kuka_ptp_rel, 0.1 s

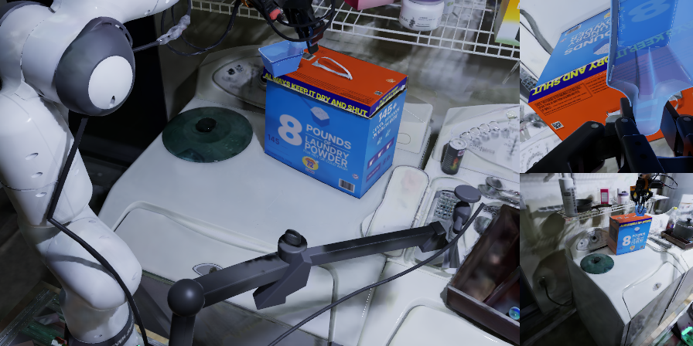R joints -19 -6 7 -104 -7 115 27, 586 -152 371, 24 -17 -96, 59 81 1, 27. Camera -424 -533 969, 67 33 -66, 44 -90 0

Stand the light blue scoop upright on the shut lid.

PTP_REL {A1 -0.42, A2 2.01, A3 -0.41, A4 2.78, A5 0.55, A6 -0.67, A7 -2.85}
GRIP(0.0)
